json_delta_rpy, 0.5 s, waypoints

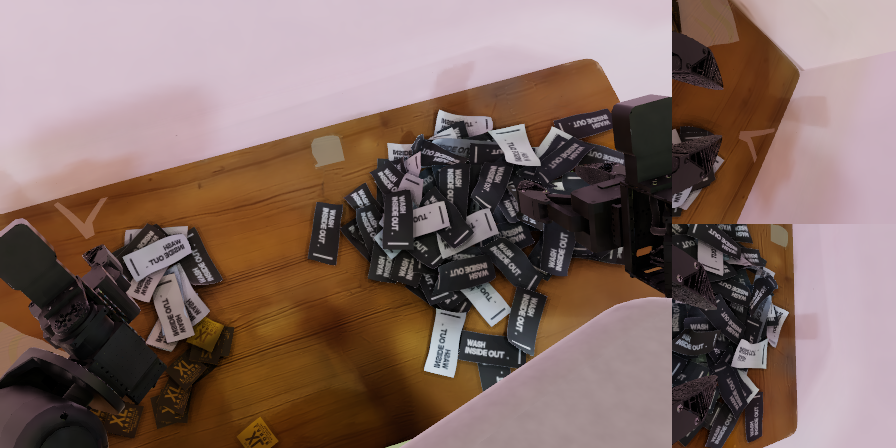R 396 -290 136, 64 0 -76, -1 -100 -1, 67. L 455 297 113, 62 31 -72, 45 -89 1, 46. Camera 154 57 890, 33 -10 -94, -29 -96 0

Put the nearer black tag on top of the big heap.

{"right": {"position": {"x": -3.9, "y": -0.8, "z": 6.1}, "rotation": {"roll": -0.5, "pitch": 0.2, "yaw": -0.1}, "grip": 0.76}}
